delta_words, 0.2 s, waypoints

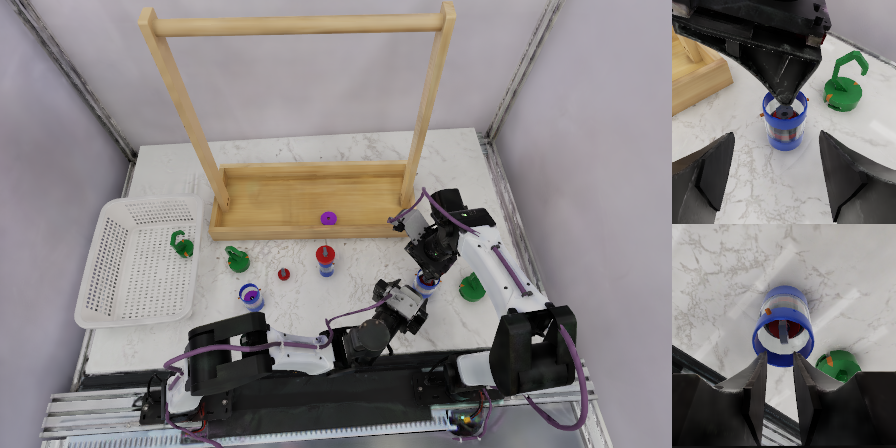R 209 854 364, -23 96 15, 67 4 75, 21. L 156 833 304, 63 6 78, 78 2 -63, 68. Camera 965, -1 87 50, 100 1 0

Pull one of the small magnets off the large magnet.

R right 2 down 8 away 4 tipaway 1 cw 2 tipright 3 close 1 L right 1 up 4 tipaway 0 close 1
